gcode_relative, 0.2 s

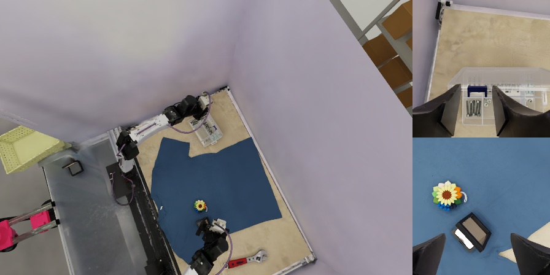R 330 -159 140, 39 51 -77, 73 -68 -9, 89. L 550 421 182, 79 10 -60, 12 -99 0, 41. Camera 385 24 1313, 10 21 -97, 91 -41 0

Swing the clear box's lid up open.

T2 G91 G1 X-0.7 Y0.0 Z-0.9 A0.0 B0.4 C0.0 S36.5
